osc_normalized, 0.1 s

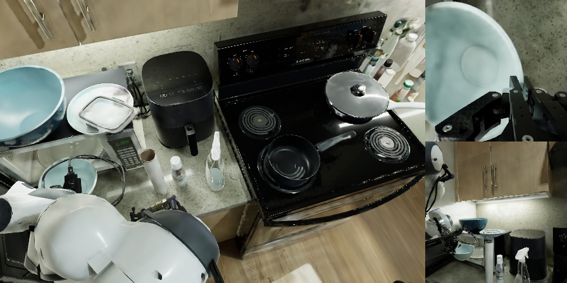R 605 294 172, 38 -7 -92, -90 20 -39, 7. Camera 146 -1 1007, 48 -23 -84, -43 -90 0

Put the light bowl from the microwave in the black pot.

[-0.054, -0.012, 0.099, 0.014, 0.055, -0.021, 1.00]
